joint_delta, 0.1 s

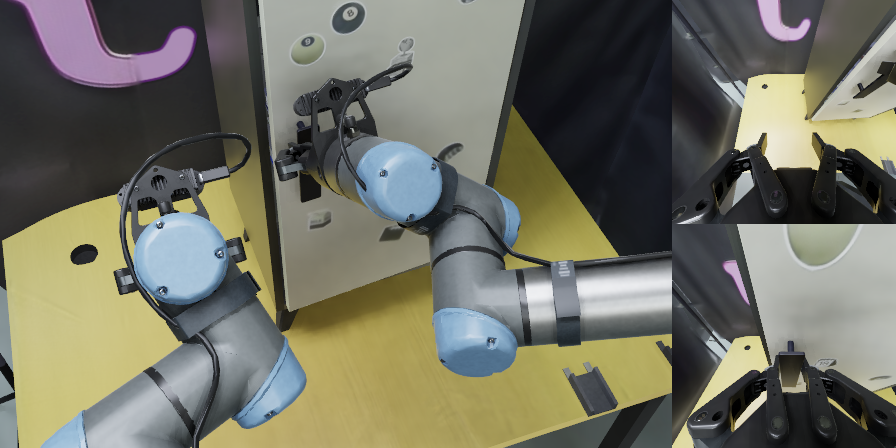R joints -20 -100 -93 -44 43 48, 530 120 557, 81 9 -57, 10 -99 0, 33. L joints -67 -52 -122 -62 77 17, 399 320 541, 59 0 -81, 1 -100 0, 70. Camera -190 322 1307, 60 -20 -77, -32 -95 0

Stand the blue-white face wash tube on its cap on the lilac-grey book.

R494484522483493516467 L508501500498496506501
